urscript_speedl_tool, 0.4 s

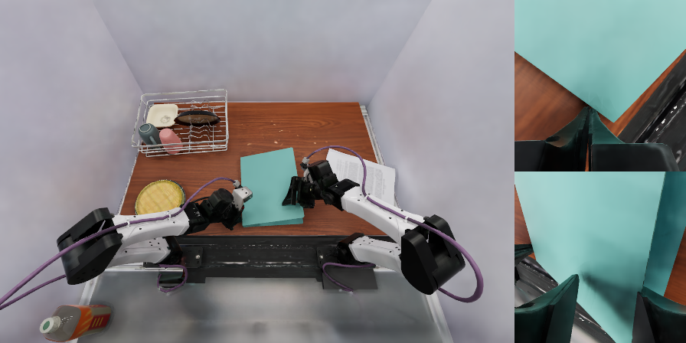R 127 783 296, -54 80 28, 84 54 6, 46. L -63 825 248, 59 74 31, 66 -22 -72, 0. Camera 854, 0 88 48, 100 0 0

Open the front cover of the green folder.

speedl(in_tool([0.001, 0.008, 0.001, 0.01, 0.01, -0.02]), a=5) # right
rq_move(123) # right
speedl(in_tool([-0.011, -0.008, -0.006, 0.00, -0.01, 0.01]), a=5) # left
rq_move(255) # left
